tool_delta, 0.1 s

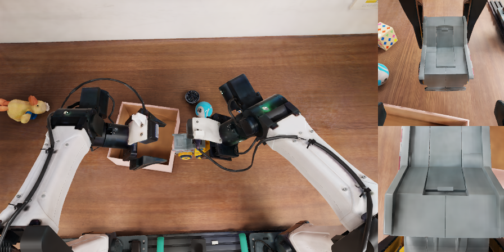R 40 619 189, -57 82 -5, -5 2 100, 61. L -70 595 189, 86 51 4, 5 -1 -100, 93. Camera 788, 0 93 37, 100 0 0

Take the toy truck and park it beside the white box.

R500500500500500500490 L497503510501499498494
